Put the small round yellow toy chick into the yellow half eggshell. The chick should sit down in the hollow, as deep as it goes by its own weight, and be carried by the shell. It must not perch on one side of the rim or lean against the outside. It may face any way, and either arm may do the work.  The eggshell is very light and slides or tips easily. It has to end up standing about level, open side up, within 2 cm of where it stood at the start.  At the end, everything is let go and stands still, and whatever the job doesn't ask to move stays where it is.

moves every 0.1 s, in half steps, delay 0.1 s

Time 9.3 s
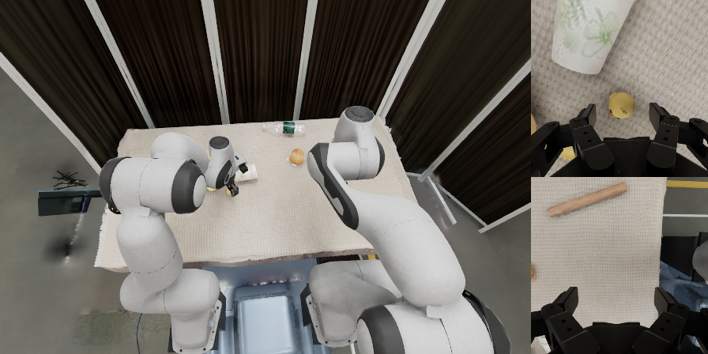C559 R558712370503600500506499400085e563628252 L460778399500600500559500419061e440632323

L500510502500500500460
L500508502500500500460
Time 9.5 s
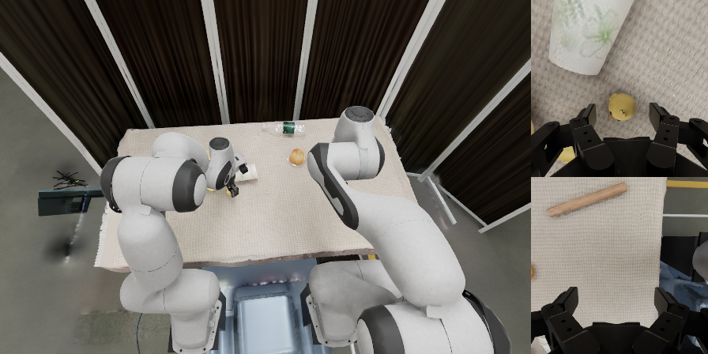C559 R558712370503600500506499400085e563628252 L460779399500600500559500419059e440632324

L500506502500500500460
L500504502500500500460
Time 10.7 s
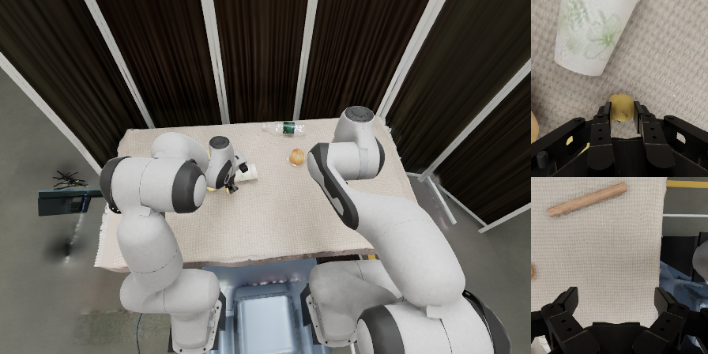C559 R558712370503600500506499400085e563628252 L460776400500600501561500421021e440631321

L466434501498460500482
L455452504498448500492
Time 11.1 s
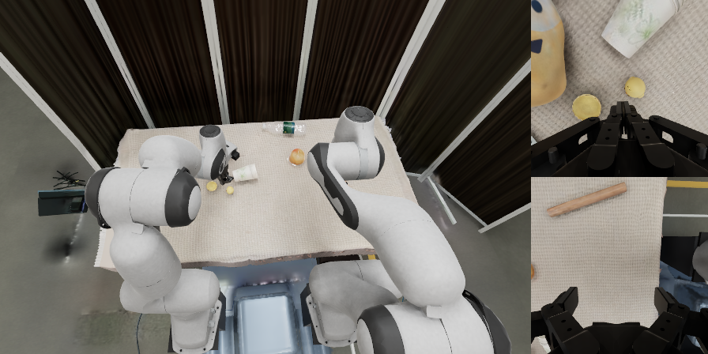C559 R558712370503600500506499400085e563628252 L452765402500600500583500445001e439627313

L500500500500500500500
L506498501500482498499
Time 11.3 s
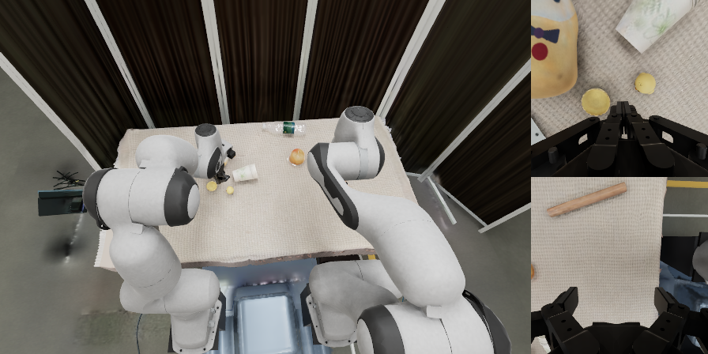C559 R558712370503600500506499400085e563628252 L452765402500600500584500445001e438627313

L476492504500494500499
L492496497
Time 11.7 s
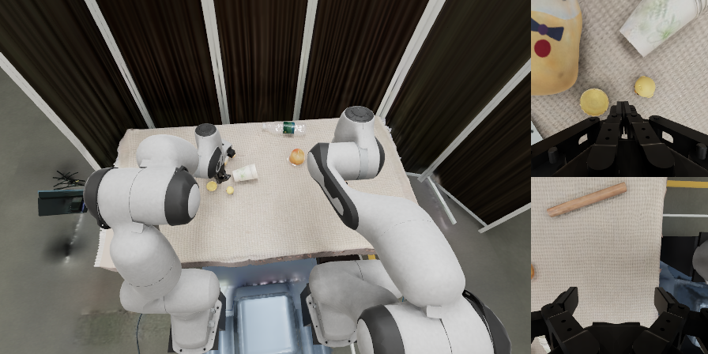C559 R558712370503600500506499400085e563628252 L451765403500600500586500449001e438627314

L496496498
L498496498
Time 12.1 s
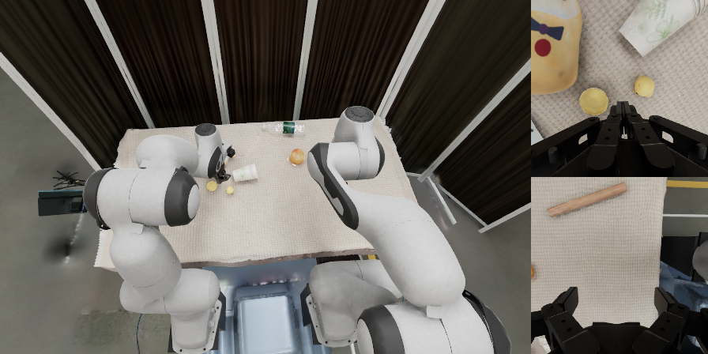C559 R558712370503600500506499400085e563628252 L451764402500600500586500449001e438627313

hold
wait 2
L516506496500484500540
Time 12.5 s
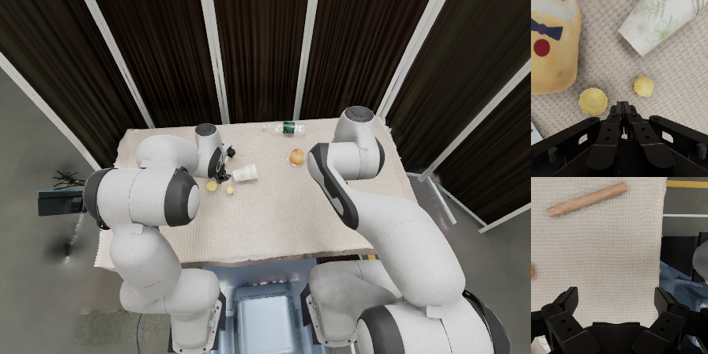C559 R558712370503600500506499400085e563628252 L451764402500600500586500449001e439627313

L533512493500468500540
L543516490500460502540
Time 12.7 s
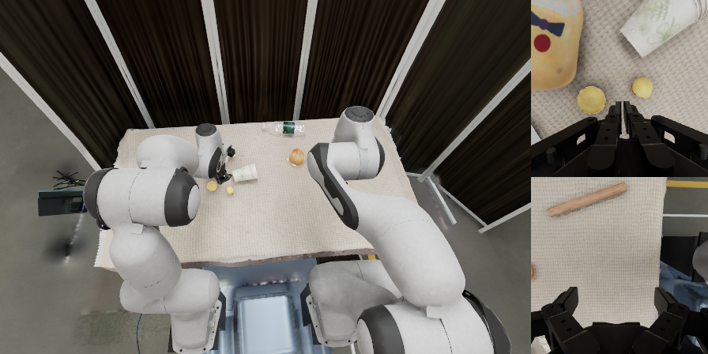C559 R558712370503600500506499400085e563628252 L452765401501600500590499457009e439627313

L541518494502456502540
L524514498502464502538
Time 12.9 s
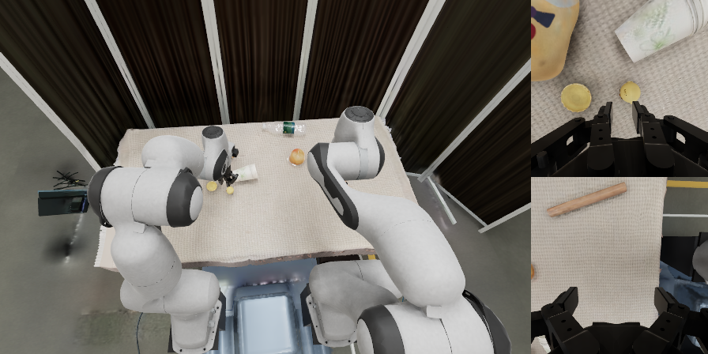C559 R558712370503600500506499400085e563628252 L457766400500600500596499472028e440627314

L516510500502476502528
L506504501500488500519
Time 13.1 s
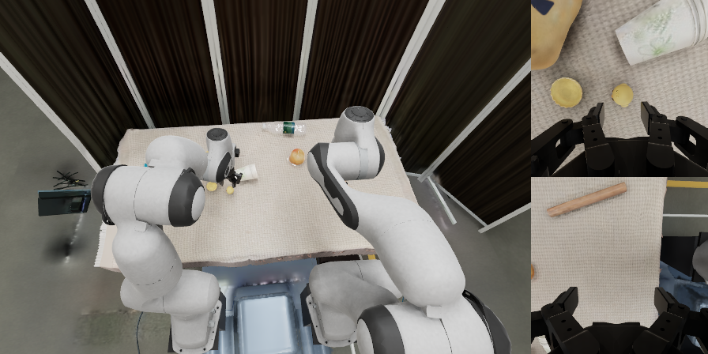C559 R558712370503600500506499400085e563628252 L460767400500600500599500484047e441627314

L502502502500498500510
L498502504
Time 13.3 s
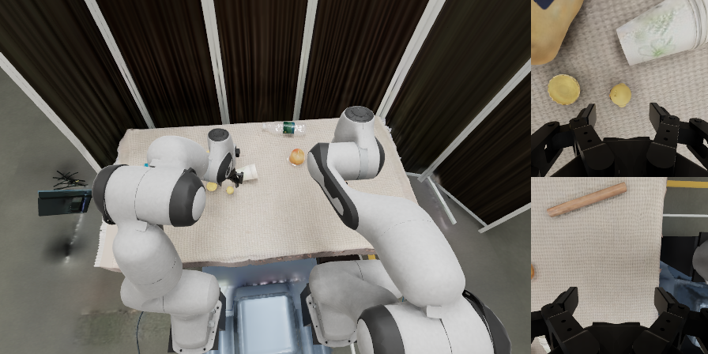C559 R558712370503600500506499400085e563628252 L460768399500600500599500487061e441628315

hold
hold
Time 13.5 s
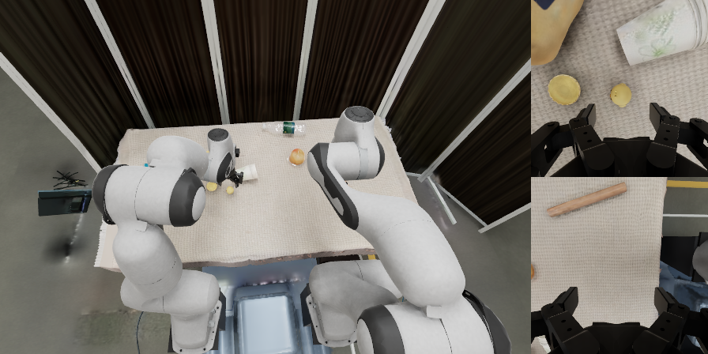C559 R558712370503600500506499400085e563628252 L460768400500600500599500487061e441628315

hold
hold
hold
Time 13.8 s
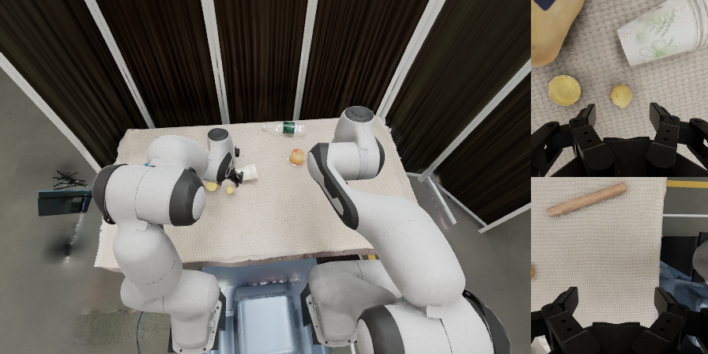C559 R558712370503600500506499400085e563628252 L460768400500600500599500487061e441628315

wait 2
L502516500
L502534500
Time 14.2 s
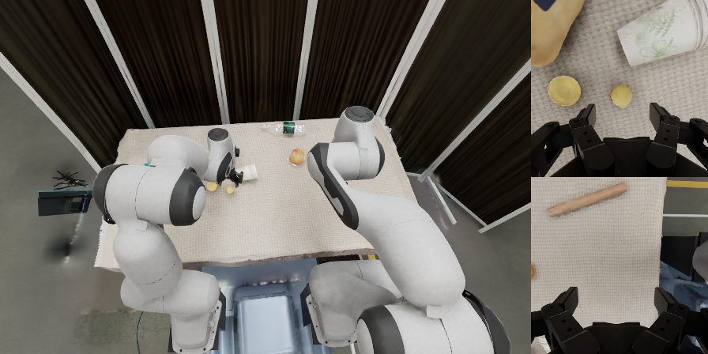C559 R558712370503600500506499400085e563628252 L460768400500600500599500487061e441628316

L500544502
L500536502
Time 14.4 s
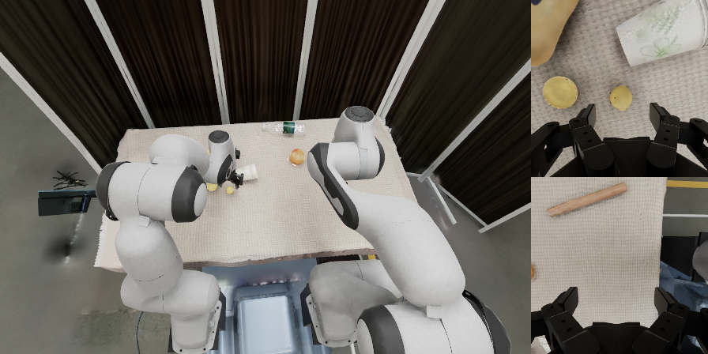C559 R558712370503600500506499400085e563628252 L460772400500600499599500486061e442629318

L500520502
L502516502
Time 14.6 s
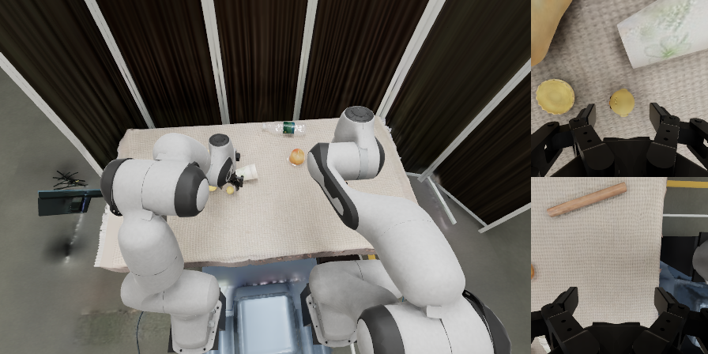C559 R558712370503600500506499400085e563628252 L460776400500600499599500486061e442631321

L500516502
L500516502
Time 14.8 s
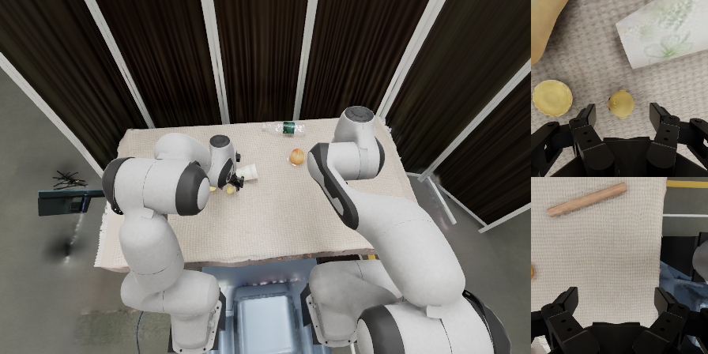C559 R558712370503600500506499400085e563628252 L460777400500600499599500486061e442631322

L500514500
L500512500
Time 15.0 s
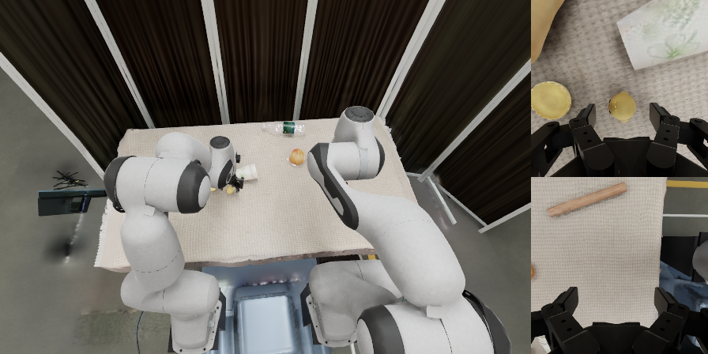C559 R558712370503600500506499400085e563628252 L460779400500600499599500486061e442632324

L500510502
L500508502502498500460
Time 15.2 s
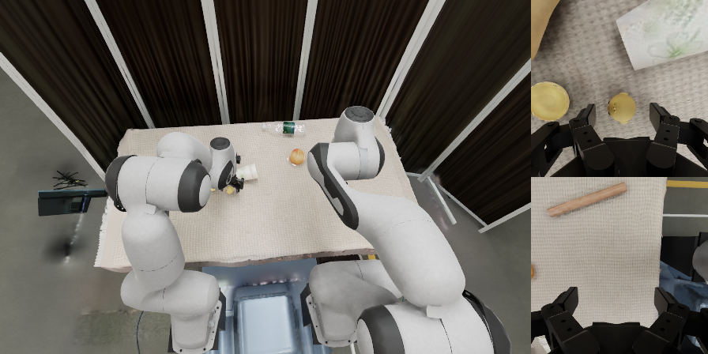C559 R558712370503600500506499400085e563628252 L460780400500600499599500486061e442633324

L502506502502500500460
L500504500500500500460
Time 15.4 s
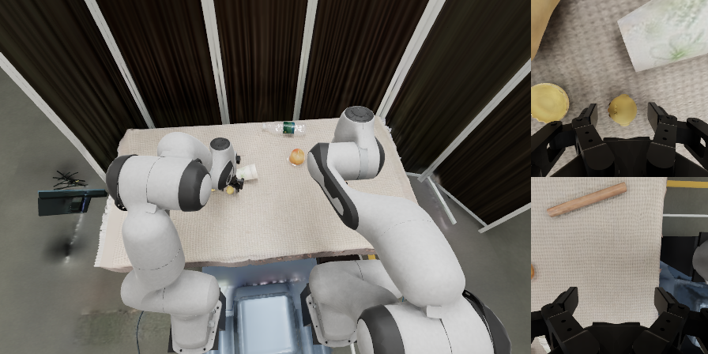C559 R558712370503600500506499400085e563628252 L460781400500600500599500487052e442633325

L500502500500500500460
L500498500500500500463
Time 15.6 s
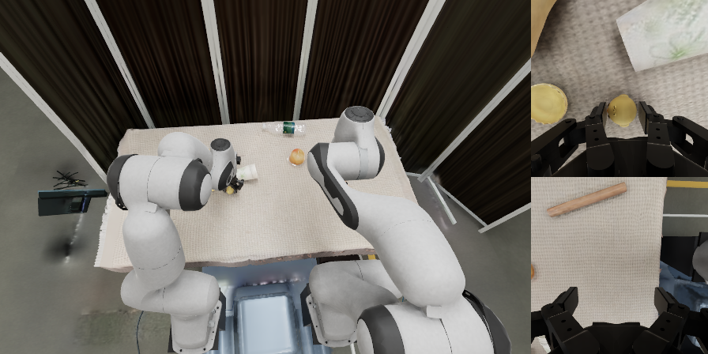C559 R558712370503600500506499400085e563628252 L460781400500600500599500487032e443633325

L500500498500500500473
L500500498500500500474
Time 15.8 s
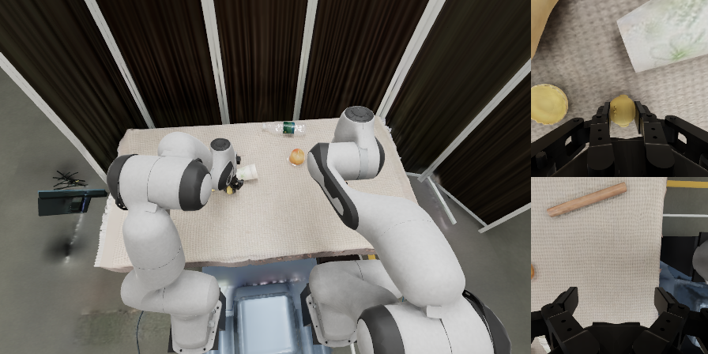C559 R558712370503600500506499400085e563628252 L460781400500600500599500487026e443633325

L500500498500500500474
L500498500500500500474
hold
L500476500
L498454500
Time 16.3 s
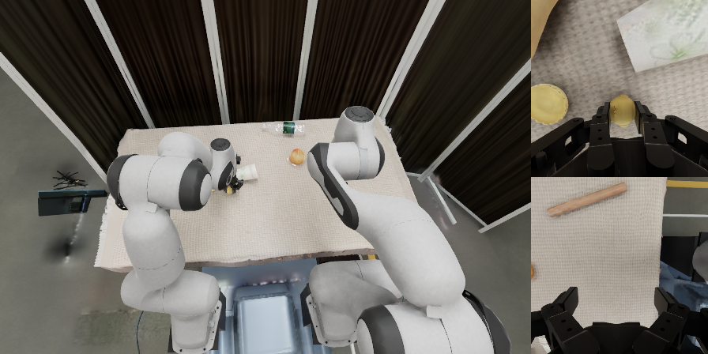C559 R558712370503600500506499400085e563628252 L460781400500600500599500487026e442633324

L486424501
L474414502
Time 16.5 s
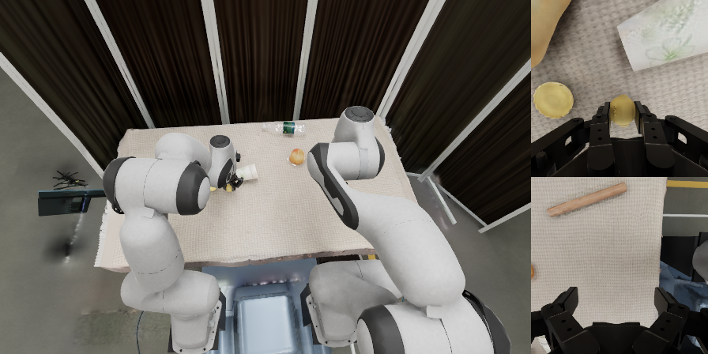C559 R558712370503600500506499400085e563628252 L460775400500600500599500487026e442630320

L449440507
L433468512
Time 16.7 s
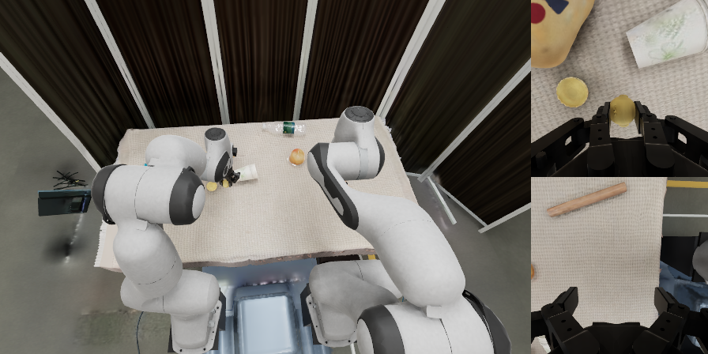C559 R558712370503600500506499400085e563628252 L456766401500600500599500487026e440627314

L424500515
L430504517
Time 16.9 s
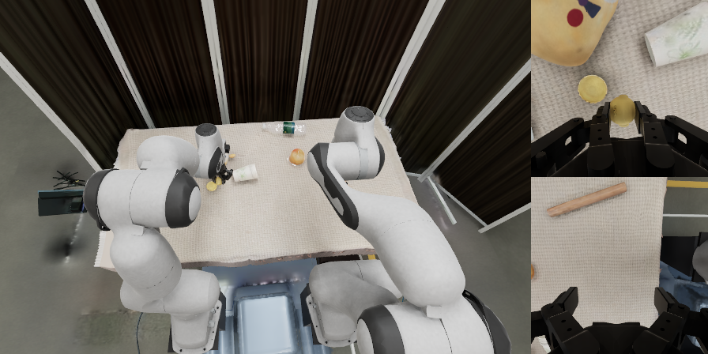C559 R558712370503600500506499400085e563628252 L448764402500600500599500487026e439627312

L454506514
L471506511
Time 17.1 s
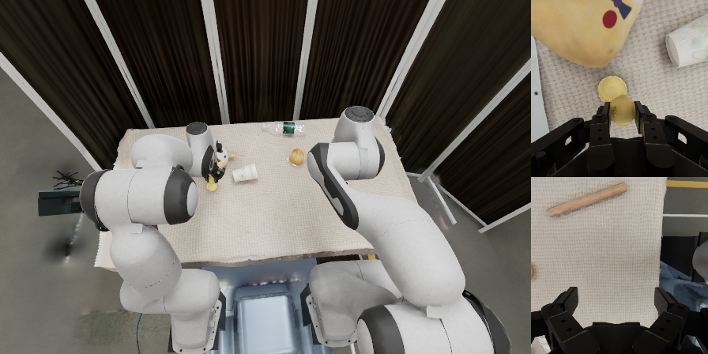C559 R558712370503600500506499400085e563628252 L441764404500600500599500487026e437627313

L491504505
hold
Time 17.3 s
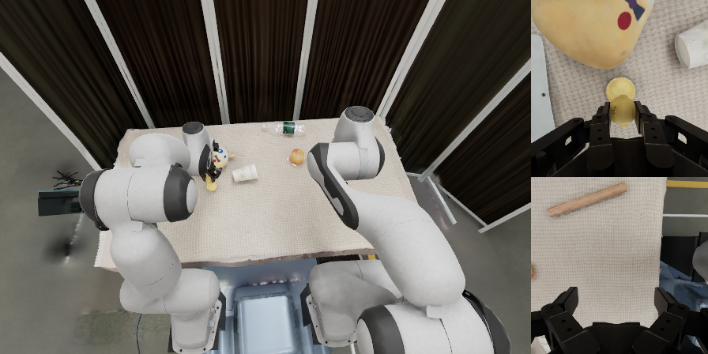C559 R558712370503600500506499400085e563628252 L439765404500600500599500487026e437627314

hold
hold
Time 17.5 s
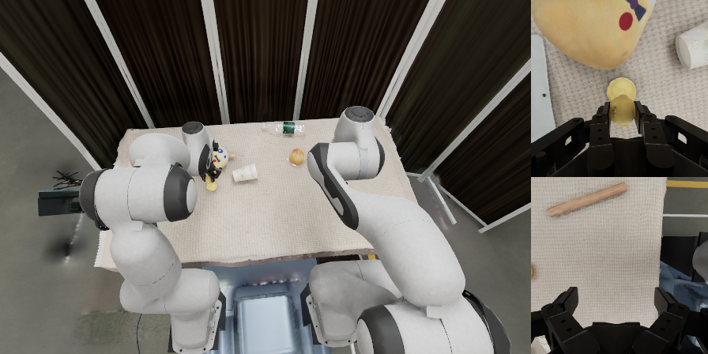C559 R558712370503600500506499400085e563628252 L439765404500600500599500487026e436627314

hold
L500516504
L499532506
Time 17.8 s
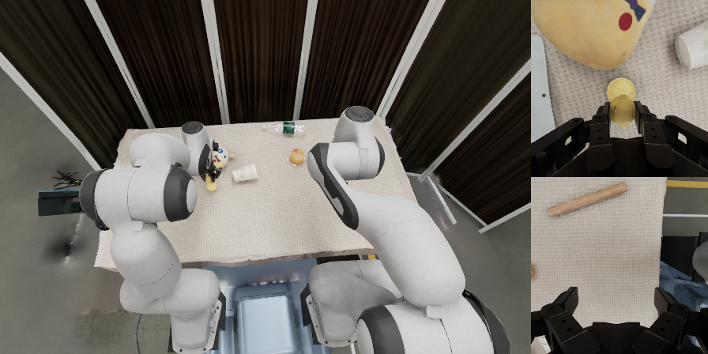C559 R558712370503600500506499400085e563628252 L439765404500600500599500487026e436628315

L499542508
L499534506
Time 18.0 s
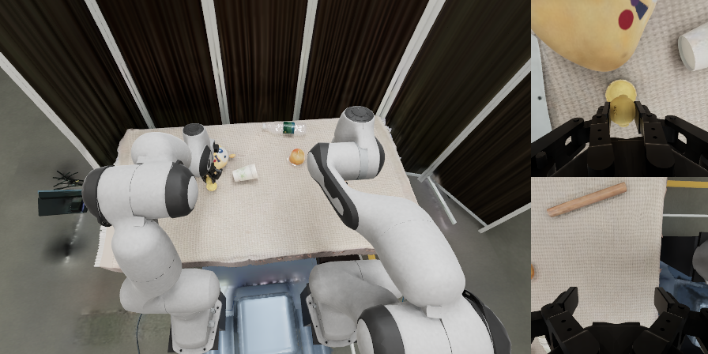C559 R558712370503600500506499400085e563628252 L439769405500600500599500487026e436629318

L500520504
L500516502
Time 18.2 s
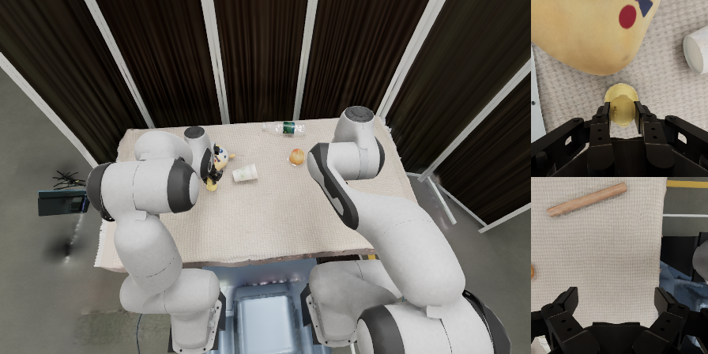C559 R558712370503600500506499400085e563628252 L439772405500600500599500487026e436630321

L498516502
L498516502
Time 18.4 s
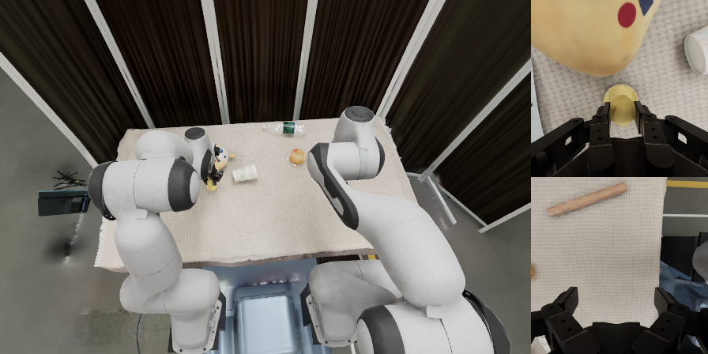C559 R558712370503600500506499400085e563628252 L439774405500600500599500487026e436631322

L498514502
L498514502
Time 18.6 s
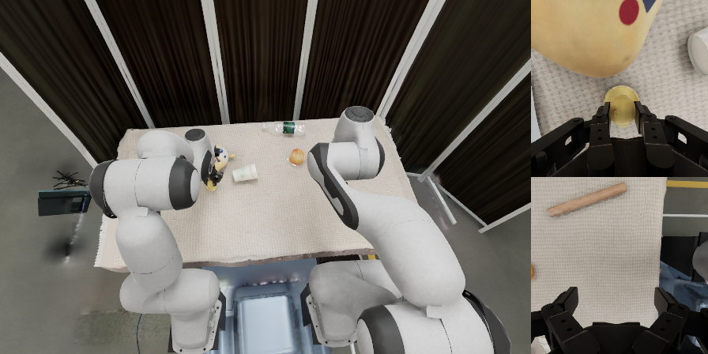C559 R558712370503600500506499400085e563628252 L439775405500600500599500487026e436632323

L498510502
L498506504
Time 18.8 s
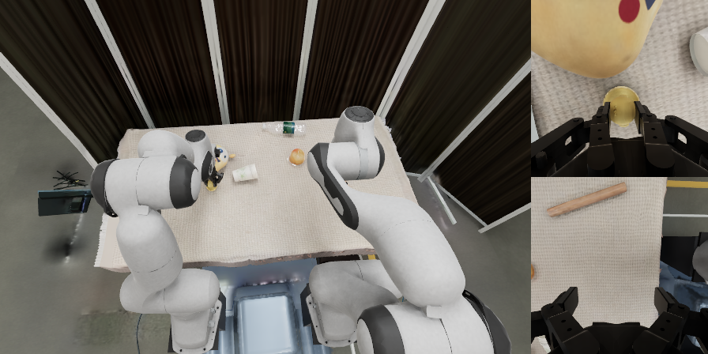C559 R558712370503600500506499400085e563628252 L439777405500600500599499487026e436632324

L500504502
L498504502
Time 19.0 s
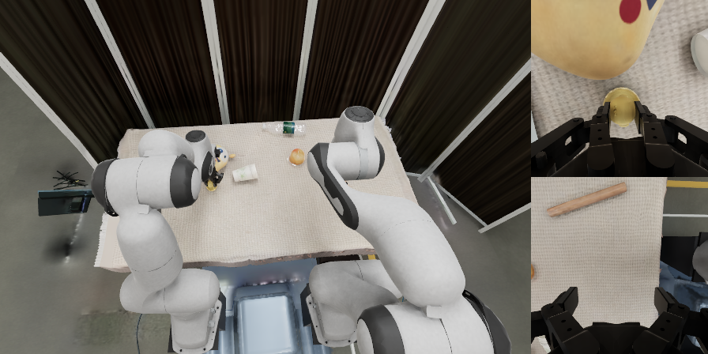C559 R558712370503600500506499400085e563628252 L439777406500600500599500487026e436632324

L498504500
hold
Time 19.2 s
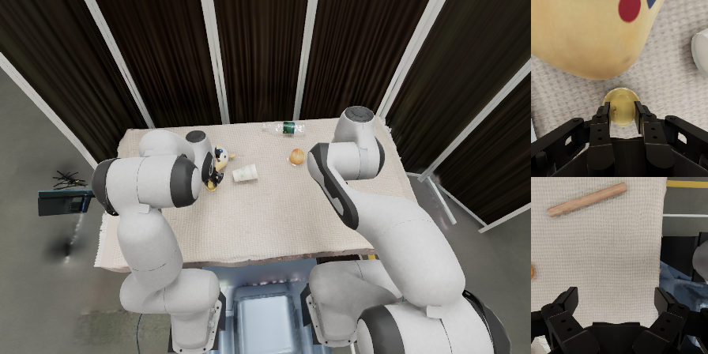C559 R558712370503600500506499400085e563628252 L439777405500600500599499487026e436633324

hold
hold
L498500502502500502540
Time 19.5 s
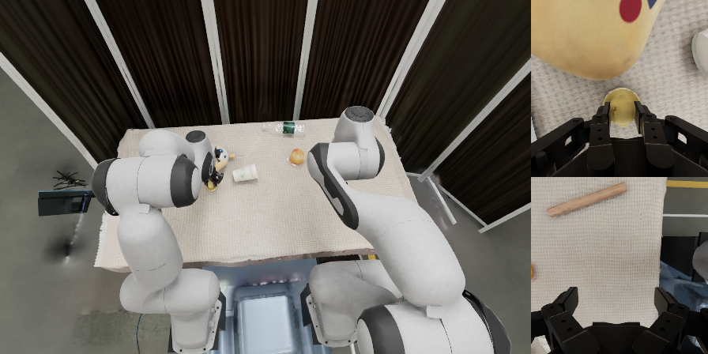C559 R558712370503600500506499400085e563628252 L439777406500600500599500487026e436633325

L500500500500500502540
L500498500500500500540
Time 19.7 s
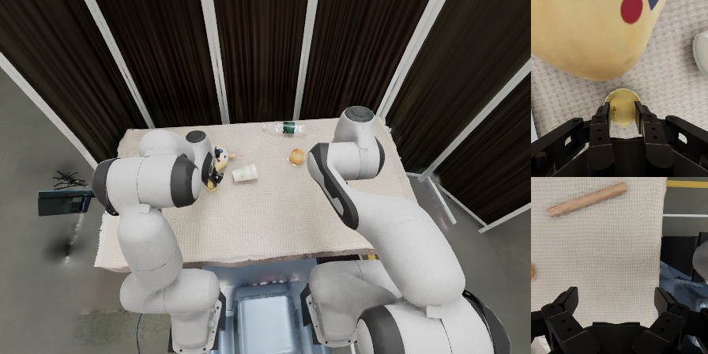C559 R558712370503600500506499400085e563628252 L439777406500600500599500487031e437633325

L500498500500500500540
L498472500500500500540
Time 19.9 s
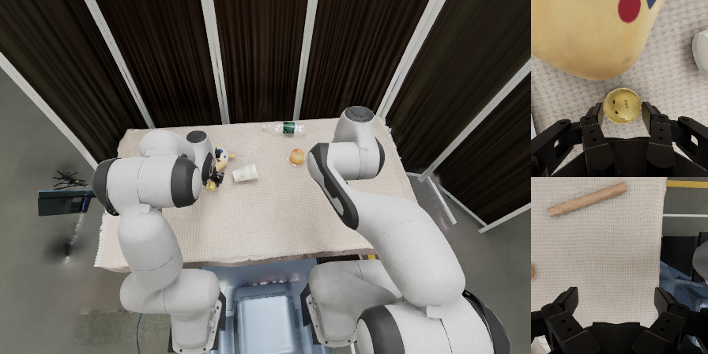C559 R558712370503600500506499400085e563628252 L439777406500600500599500487050e437632324

L500450500500500500530
L500422498500500500521
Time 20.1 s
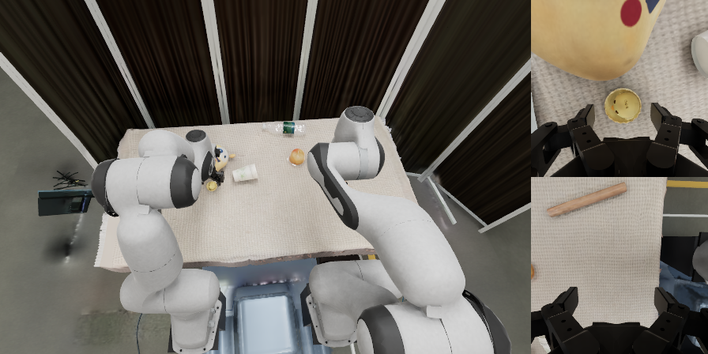C559 R558712370503600500506499400085e563628252 L439775406500600500599500487069e437631322

L502414496500500500512
L503432494
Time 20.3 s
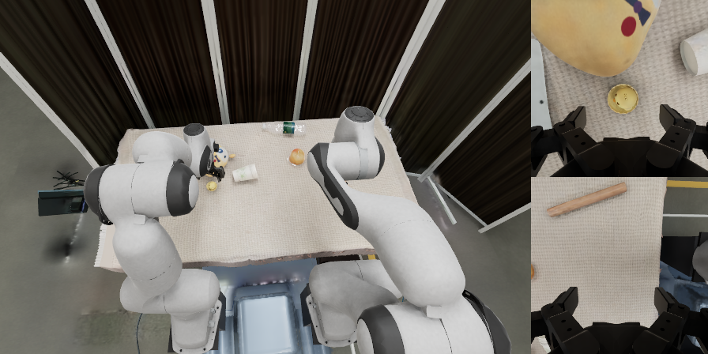C559 R558712370503600500506499400085e563628252 L439766406499600501599501487084e437628316

L502452496
L502484498
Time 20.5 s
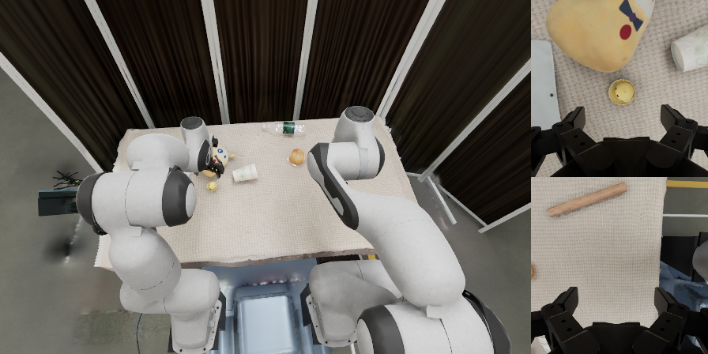C559 R558712370503600500506499400085e563628252 L439759406499600501599501487085e437626311

hold
hold
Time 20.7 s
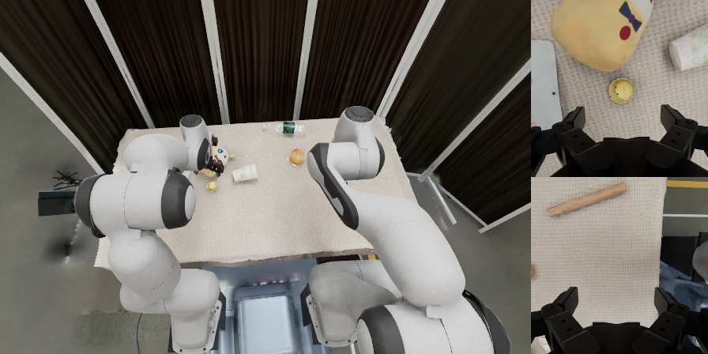C559 R558712370503600500506499400085e563628252 L439757406499600501599501487085e437626310

hold
hold
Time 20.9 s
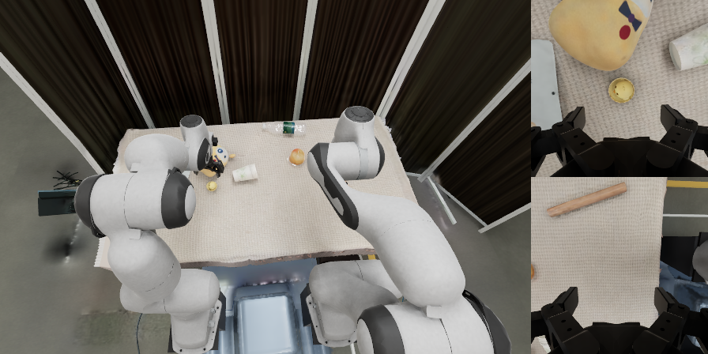C559 R558712370503600500506499400085e563628252 L439757406499600501599501487085e437626310

hold
hold
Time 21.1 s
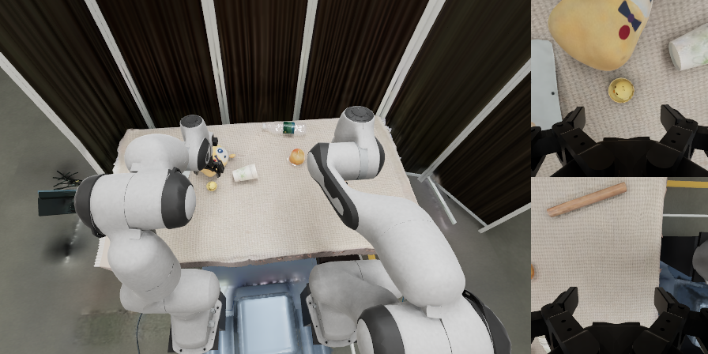C559 R558712370503600500506499400085e563628252 L439758406499600501599501487085e437626310

hold
hold
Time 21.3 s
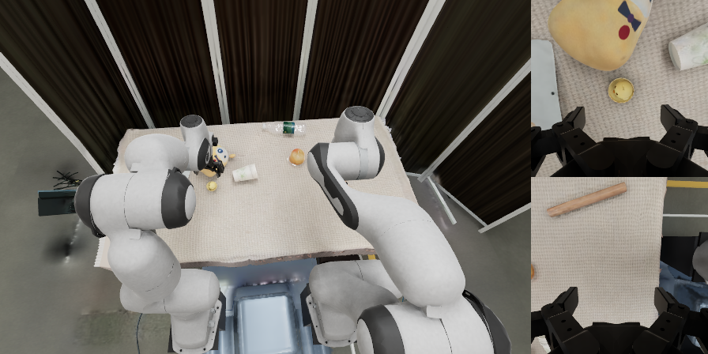C559 R558712370503600500506499400085e563628252 L439758406499600501599501487085e437626310

hold
hold
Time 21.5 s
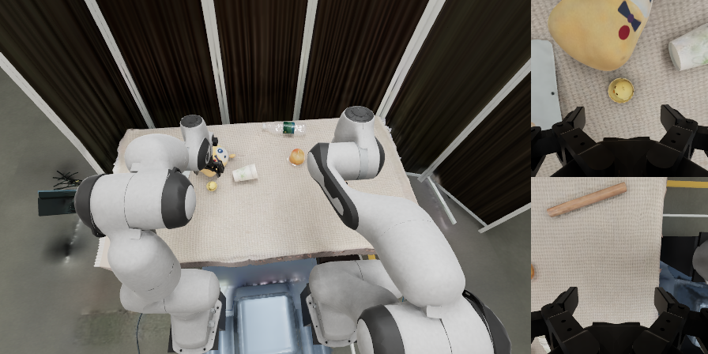C559 R558712370503600500506499400085e563628252 L439758406499600501599501487085e437626310

hold
hold
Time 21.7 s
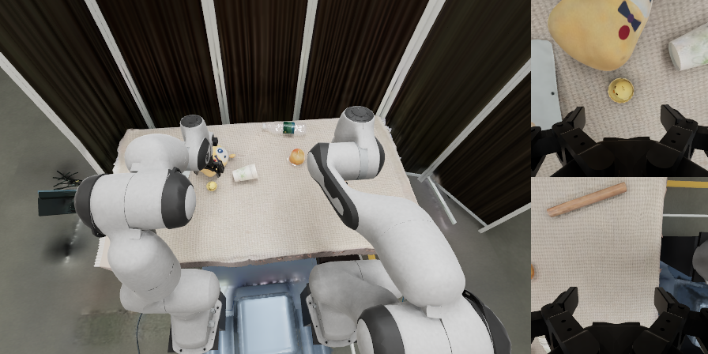C559 R558712370503600500506499400085e563628252 L439758406499600501599501487085e437626310

hold
hold
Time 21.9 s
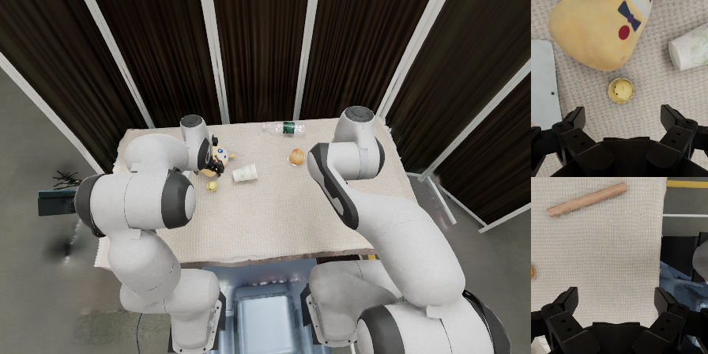C559 R558712370503600500506499400085e563628252 L439757406499600501599501487085e437626310

done
